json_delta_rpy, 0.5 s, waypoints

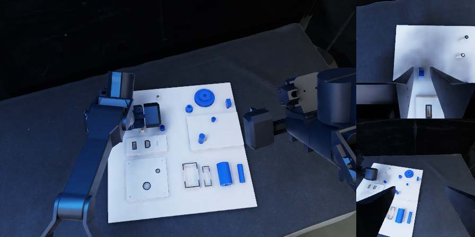R 355 -252 269, 75 0 -66, -1 -100 -2, 86. L 537 36 44, 46 -8 -88, -18 -98 0, 27. Camera 150 11 771, 42 -14 -90, -30 -95 0

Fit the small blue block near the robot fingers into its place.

{"right": {"position": {"x": 0.1, "y": -0.2, "z": 0.3}, "rotation": {"roll": 0.0, "pitch": 0.0, "yaw": -0.1}}, "left": {"position": {"x": 0.3, "y": 1.4, "z": -10.0}, "rotation": {"roll": 0.2, "pitch": 0.0, "yaw": -0.3}, "grip": 0.32}}
